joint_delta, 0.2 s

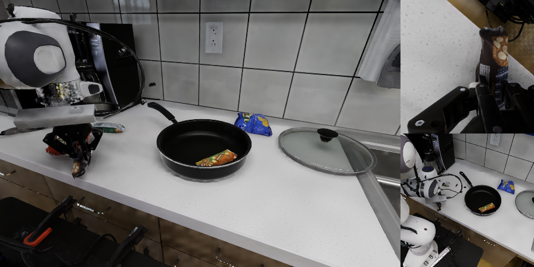R joints 12 -1 10 -167 1 166 -21, 314 124 28, 0 0 -100, -63 78 0, 17. Camera 15 -318 347, 83 30 -47, 34 -94 2

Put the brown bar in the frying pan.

R502324489502546324468483
